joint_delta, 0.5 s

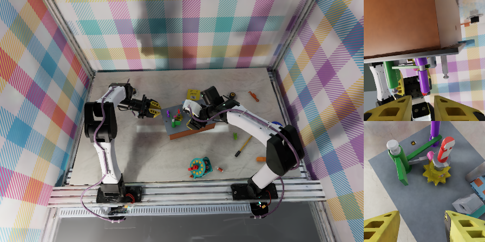R joints 34 92 69 -33 -23 -30, 302 -25 151, 21 61 -76, 95 -32 0, 43. L joints -3 122 90 -72 73 -67, 363 127 144, -12 -95 -29, 97 -17 15, 20. Camera -162 21 959, 49 -1 -87, -2 -100 -1

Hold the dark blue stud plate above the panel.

R425509553393618419526 L524434465514488643499
